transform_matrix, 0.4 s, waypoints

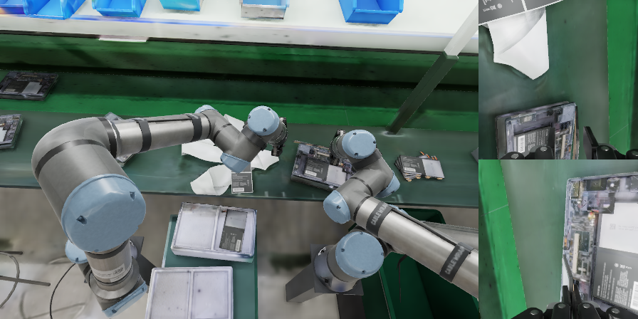R 394 -383 164, 54 -12 -83, -82 17 -55, 5. L 394 -187 199, 43 -33 -84, 85 -16 50, 30. Camera -193 -28 975, 54 0 -84, 4 -100 3
right matrix: -0.206 -0.817 0.538 0.394 -0.979 0.166 -0.122 -0.383 0.010 -0.551 -0.834 0.164; gripper: 0.005
left matrix: 0.298 0.851 0.432 0.394 0.930 -0.157 -0.332 -0.187 -0.214 0.501 -0.839 0.199; gripper: 0.030

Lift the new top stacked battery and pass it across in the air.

right matrix: -0.172 -0.854 0.491 0.392 -0.985 0.148 -0.089 -0.297 0.004 -0.499 -0.866 0.168; gripper: 0.000
left matrix: 0.298 0.851 0.432 0.393 0.930 -0.157 -0.332 -0.187 -0.215 0.501 -0.839 0.200
